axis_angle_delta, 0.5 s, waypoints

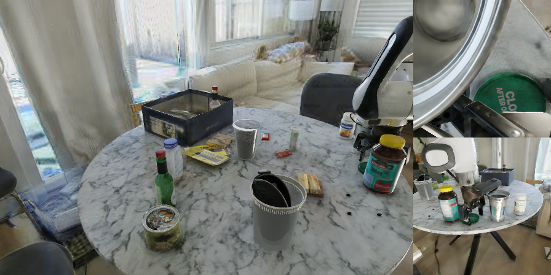R 376 -376 3, 1 -8 -100, -100 -4 -1, 88. Camera 122 503 499, 72 -53 -45, -61 -79 -3

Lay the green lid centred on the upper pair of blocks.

position: -0.4 0.4 0.2; rotation: -0.48 0.81 -0.34 0.9
